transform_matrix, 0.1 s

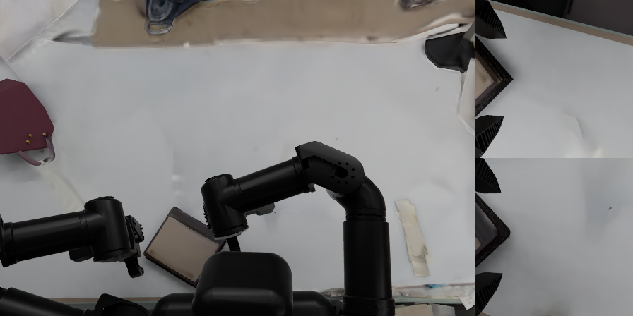R 298 36 58, 0 -1 -100, -96 -28 0, 94. L 244 295 59, -1 1 -100, 97 26 -1, 94. Camera -18 -4 1198, 44 1 -90, -1 -100 -2
right matrix: 0.278 -0.960 -0.002 0.298 -0.960 -0.278 -0.007 0.036 0.007 0.004 -1.000 0.058; gripper: 0.094
left matrix: -0.258 0.966 -0.014 0.244 0.966 0.258 0.008 0.295 0.011 -0.012 -1.000 0.059; gripper: 0.094

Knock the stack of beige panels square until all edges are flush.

right matrix: 0.271 -0.963 0.002 0.301 -0.963 -0.271 -0.008 0.033 0.009 0.001 -1.000 0.069
left matrix: -0.259 0.966 -0.005 0.247 0.966 0.259 0.012 0.298 0.013 -0.002 -1.000 0.069
